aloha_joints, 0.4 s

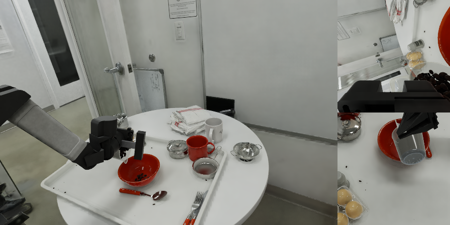R joints -6 139 75 46 -35 94, 571 70 210, 84 48 -25, -34 10 -94, 8. Camera 147 -520 587, 72 54 -44, 54 -83 -13
[-0.111, 2.423, 1.307, 0.804, -0.610, 1.644, 0.11]

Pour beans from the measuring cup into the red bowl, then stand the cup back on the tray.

[0.101, 2.237, 1.159, 0.723, -0.274, 0.971, 0.00]
